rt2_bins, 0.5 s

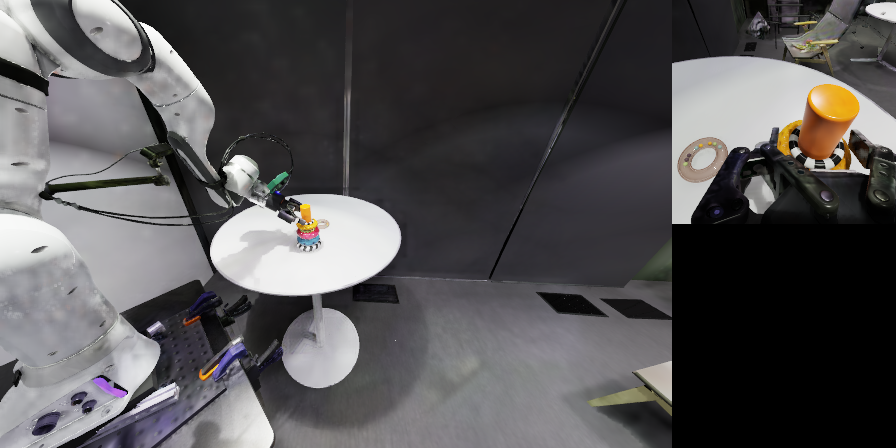R 593 101 135, 56 -66 -50, -76 -65 0, 74. Camera 192 -485 498, 61 63 -49, 72 -70 -1

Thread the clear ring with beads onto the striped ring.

0 101 171 152 135 123 121 152
